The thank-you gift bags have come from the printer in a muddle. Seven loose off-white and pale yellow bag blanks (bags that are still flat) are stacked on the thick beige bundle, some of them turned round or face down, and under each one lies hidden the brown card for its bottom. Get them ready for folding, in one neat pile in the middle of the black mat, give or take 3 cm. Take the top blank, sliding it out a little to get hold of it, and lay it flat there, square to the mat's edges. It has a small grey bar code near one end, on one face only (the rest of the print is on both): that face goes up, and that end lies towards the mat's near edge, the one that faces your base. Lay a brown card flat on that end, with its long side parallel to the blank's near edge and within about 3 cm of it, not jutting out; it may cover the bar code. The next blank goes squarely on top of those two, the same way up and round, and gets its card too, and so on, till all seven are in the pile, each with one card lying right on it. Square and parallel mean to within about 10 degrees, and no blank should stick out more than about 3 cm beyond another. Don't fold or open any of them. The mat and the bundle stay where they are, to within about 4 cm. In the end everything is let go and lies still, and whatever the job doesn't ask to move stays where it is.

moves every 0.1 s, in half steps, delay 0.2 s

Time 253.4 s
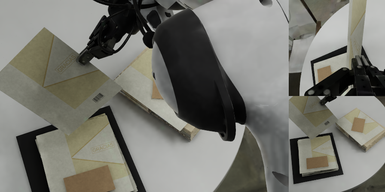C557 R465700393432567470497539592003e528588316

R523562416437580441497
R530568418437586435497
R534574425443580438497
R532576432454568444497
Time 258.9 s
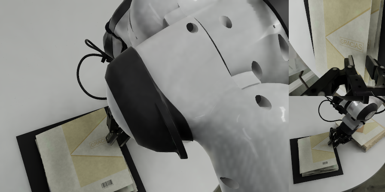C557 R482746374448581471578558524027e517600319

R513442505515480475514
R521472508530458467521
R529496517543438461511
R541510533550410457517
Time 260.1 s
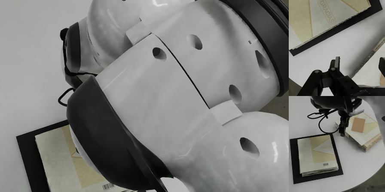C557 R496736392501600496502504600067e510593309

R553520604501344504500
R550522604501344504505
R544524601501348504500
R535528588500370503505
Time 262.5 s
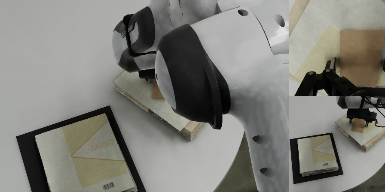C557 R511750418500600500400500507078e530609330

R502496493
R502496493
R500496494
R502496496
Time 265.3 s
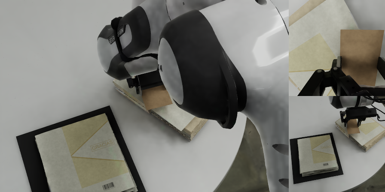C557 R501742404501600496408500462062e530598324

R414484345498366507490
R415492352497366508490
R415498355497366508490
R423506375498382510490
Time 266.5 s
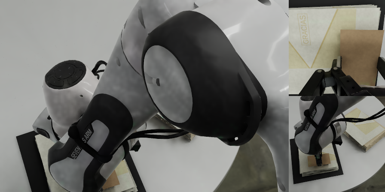C557 R471748351505599491535489407061e525591317

R482518522506498503490
R482512522507500505490
R482510522506500503490
R482510519506500503490
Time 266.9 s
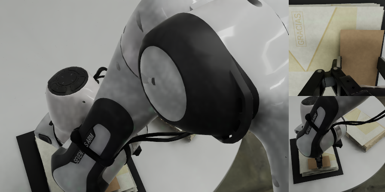C557 R471751350505599490536489407061e524594319

R484512518506500503490
R487512515
R490510510
R494506505
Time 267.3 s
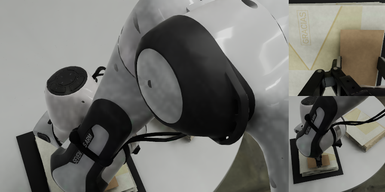C557 R469752352504600492537491407061e523594319

hold
hold
hold
R501496499
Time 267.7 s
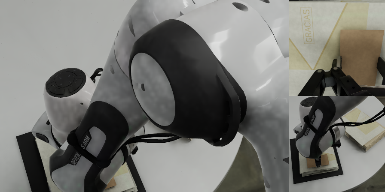C557 R468753353503600493537492407061e522596319

R501498499
R501498499
R501498499
R501498499
R501498499
R501498499
R501496499500500500514
R501496499500500500514
R501476499500500500514
R501454499500500500506
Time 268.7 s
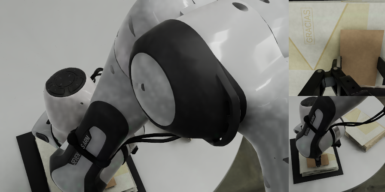C557 R468753353503600493537492407066e522596319

R519442521500510500500
R538434538500520500500
R576438579499540499500
R605444613499554499500
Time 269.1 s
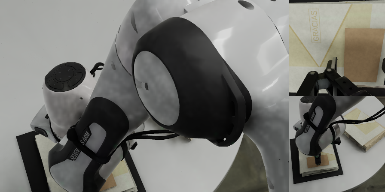C557 R468749356502600495535494406076e524594318

R618454631499562499500
R618462639500564500500
R609472639499564501500
R599476637498564504500
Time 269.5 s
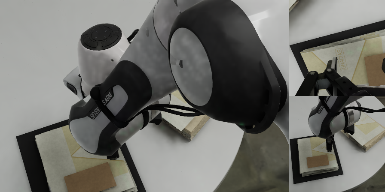C557 R483742374500600496509496400076e533590319

R590486632496562504500
R583496628494560505500
R577514625490558504506
R574526625487556504506
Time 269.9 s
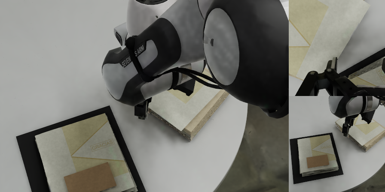C557 R501736396498600499476498403076e541591322

R569538622487554504508
R565546620487552504500
R550554598487540504505
R536556581490530504500
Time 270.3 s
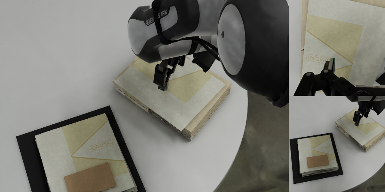C557 R515737414497600497449495414084e545598328

R518560554493518504500
R506562536493510504500
R496554520493504504500
R492546512494502503500
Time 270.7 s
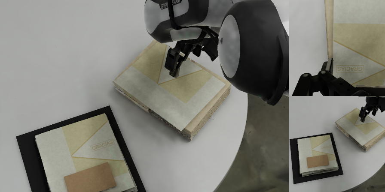C557 R522743425496600495437493423088e547609333

R494530508496502504500
R494518505
R493508504
R493506504
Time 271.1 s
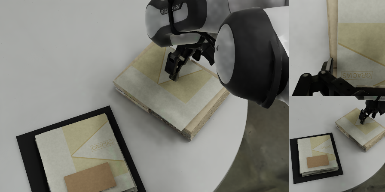C557 R523749426495600494436492424088e547615335

R493506501
R494506500
R494506500
R496504498
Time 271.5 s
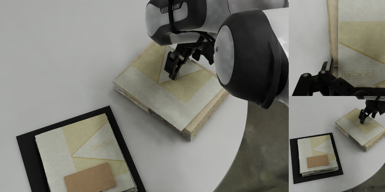C557 R522750427494600493435491424088e547616336

R497502500
hold
hold
hold
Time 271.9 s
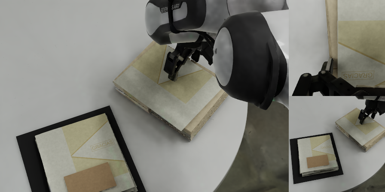C557 R522751427494600492435490424088e547618336

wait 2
R499498496
R496498493
R495498491
R492498488
R493498487
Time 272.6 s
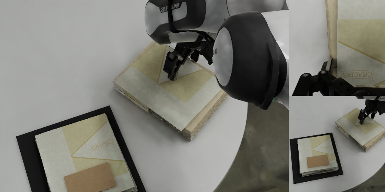C557 R521750427493599492436490424088e547618336

R494498484
R494498481
R494498479
R494496479
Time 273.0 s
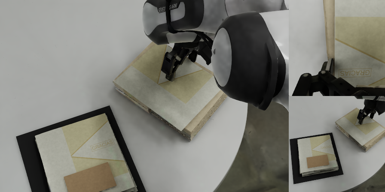C557 R520750427493599492436490424088e546618336

R494496479
R493494474
R490494471
R488494470
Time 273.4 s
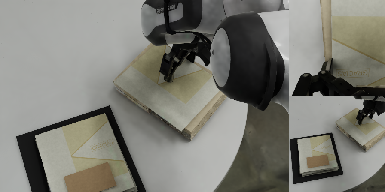C557 R519751426493599492437489423088e546618336

R487494468
R490492468
R490490468
R491486470
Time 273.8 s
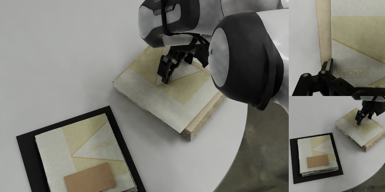C557 R517751424493599491437489423088e545617335

R493482471501506499500
R489464467503506497500
R486448464503506497500
R473432441516514485492
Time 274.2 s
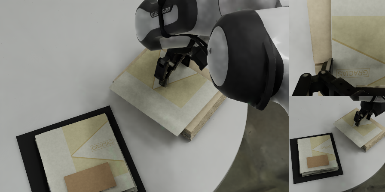C557 R516750422493599491438488423088e544615335

R462424421529522473492
R459432396543524455480
R469442398541520456486
R473452394543518455489
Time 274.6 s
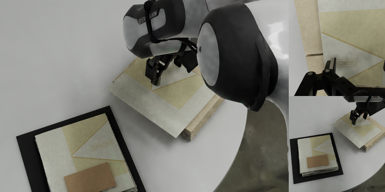C557 R510745418499600499433498426078e538607330

R486456412540516463500
R495470412544512459487
R500476429535506470487
R492486420538502465491
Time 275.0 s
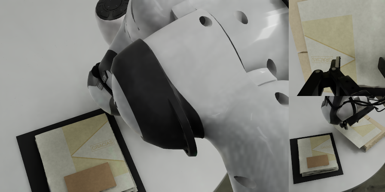C557 R502740406524596518431529434064e516597316

R495492439531500474500
R486506450542496463489
R478516455551494452489
R471530472562482446482
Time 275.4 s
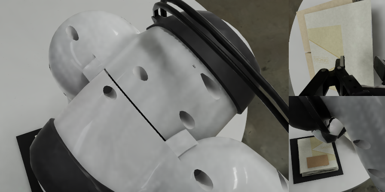C557 R498737396540585533438552441052e498599299

R462540489569472442492
R477530510554474458493
R495518527536482475500
R511502536520492489500
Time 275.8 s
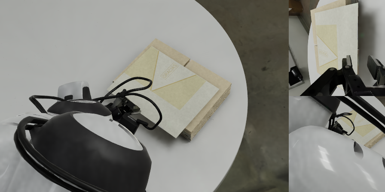C557 R492741388555562556459578453033e480613280

R521490538510498496500
R522484529
R516488518
R514496506
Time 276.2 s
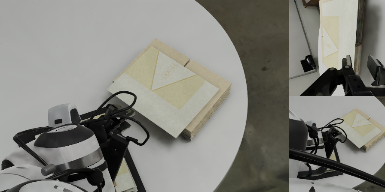C557 R490743390556550566469586461033e474626271

R507504496
R502504490
R498504489
R498504489
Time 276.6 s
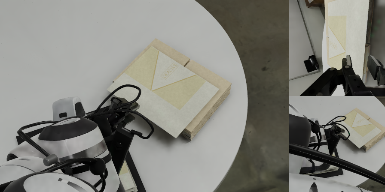C557 R492742393557549566469587463033e475626272

R500504489
R503502492
R505502493
R504500496
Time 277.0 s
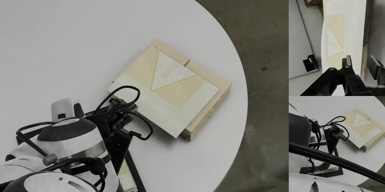C557 R491742392556550566468587462033e475626272

R503500497
hold
hold
hold
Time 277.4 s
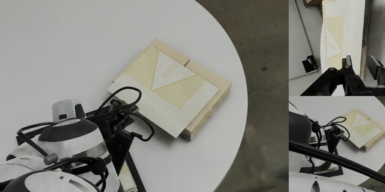C557 R492742392556550566468586462033e475625272

hold
R508508506496496504500
R517516512491494508500
R526520522493494507500
R531520531496496504500
R528518536
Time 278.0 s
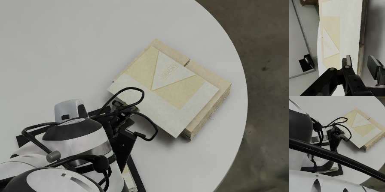C557 R493744392554553565466585458033e475625274

R524518538
R517518536
R513520537504496496500
R506518536504496496500
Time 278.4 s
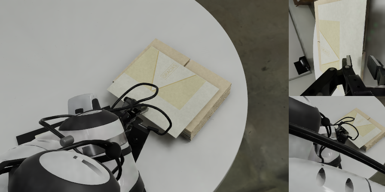C557 R498747395552557563464582456033e476625278

R503516535506496495500
R499514531504496496500
R496510525504496496500
R493508522504496496500
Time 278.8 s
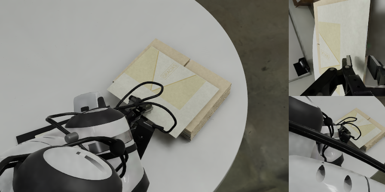C557 R500749397553557563464582456033e477627280

R495508521504496496500
R494504520506496495467
R494502517506496495467
R495486515512496489471
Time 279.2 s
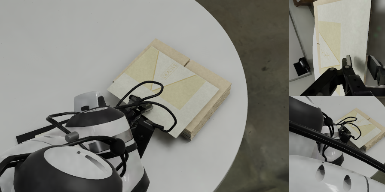C557 R500749397553557563464582456031e477628280

R497470514518496487481
R499446517523498481486
R502430517528498477487
R505414517526498478489
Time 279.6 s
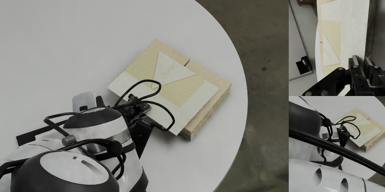C557 R500747398554553565467585458012e476629279

R508402517522496482491
R516398520519516485494
R525396524516538485500
R518424516510536490500
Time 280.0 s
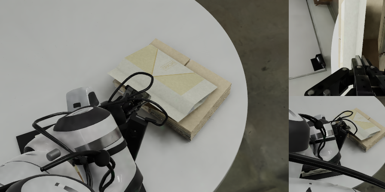C557 R500736401558541570474591467004e475629274

R502456509503524497500
R500484500497514500496
R502498493497510500497
R499502490497508500496
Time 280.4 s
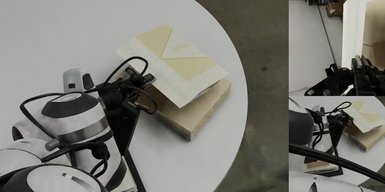C557 R503725405568533565475594478004e475626275

R496502490497506500497
R495500494
R497498497
hold
